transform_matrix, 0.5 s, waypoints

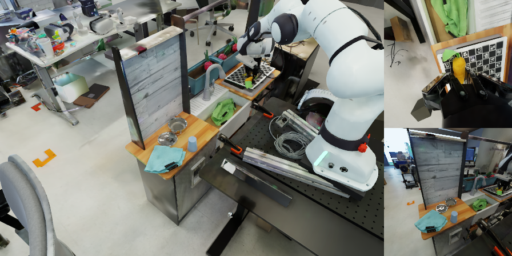R 565 -461 58, -1 0 -100, 98 -21 0, 32. Camera -13 716 898, 48 -53 -70, -74 -67 0
matrix: 0.205 0.979 -0.005 0.565 0.979 -0.205 -0.001 -0.461 -0.002 -0.005 -1.000 0.058; gripper: 0.032

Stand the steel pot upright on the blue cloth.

matrix: 0.190 0.982 0.003 0.563 0.982 -0.190 0.003 -0.454 0.004 0.002 -1.000 0.112; gripper: 0.042
